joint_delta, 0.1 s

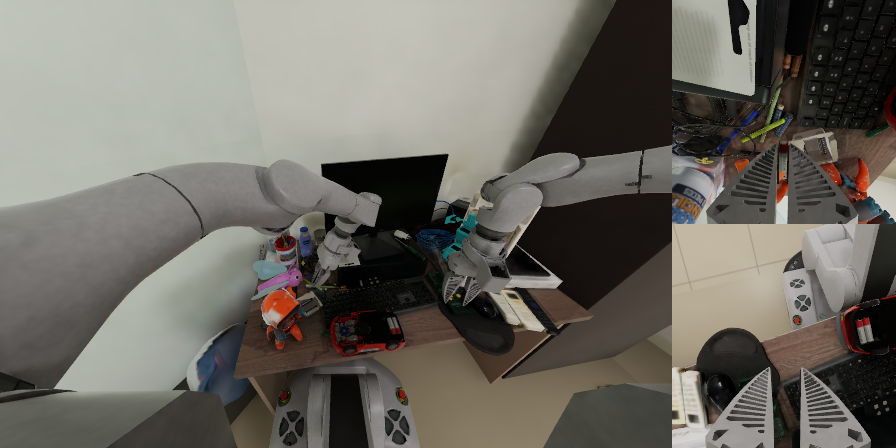R joints 69 -72 -159 -115 -18 40 58, 230 -329 148, 0 0 -100, 20 98 0, 39. L joints -21 -16 136 -46 -50 70 -64, 362 102 69, -7 41 -91, -96 -27 -5, 12. Base. Camera -117 25 645, 84 0 -54, -1 -100 -1

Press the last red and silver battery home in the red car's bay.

R500500500500500500500501 L451529454366474517571488 B500500500
